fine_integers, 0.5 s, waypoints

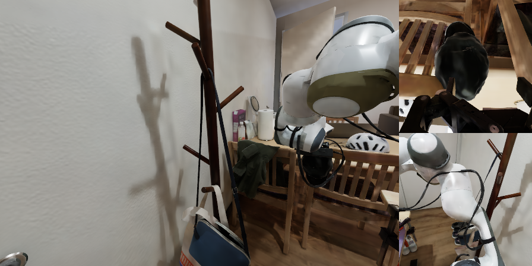R 365 -516 109, -1 -65 -76, 100 6 -7, 87. Camera 358 470 477, 63 -74 -24, -78 -62 -9
36549,-51632,10886,17447,18970,-7150,8748

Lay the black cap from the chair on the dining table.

34593,-55262,12486,17455,17217,-8509,8820
